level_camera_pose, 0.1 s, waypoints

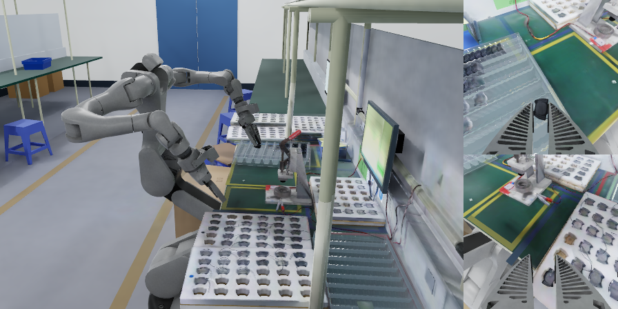R -47 703 1448, 49 83 25, 46 -1 -89, 43. L 139 707 2126, 39 86 -33, -63 -1 -78, 27. Camera 818, 0 34 94, 100 0 0
R488676612549583525546499411043 L535677782539586467437499422027

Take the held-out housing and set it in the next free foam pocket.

R492675622544584532560499420044 L532677769535585461426499433023
